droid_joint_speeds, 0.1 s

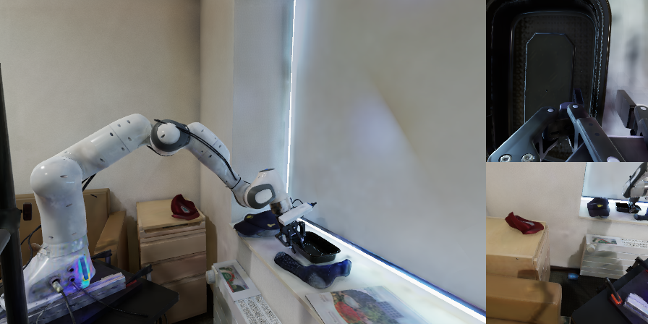R joints -33 57 -14 -81 1 157 -90, 563 -581 70, 13 -37 -92, -72 60 -34, 40. Camera -366 -812 543, 88 46 -13, 47 -88 1

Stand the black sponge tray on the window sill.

[0.08, -0.26, -0.04, -0.28, -0.02, 0.01, 0.01, 0.56]
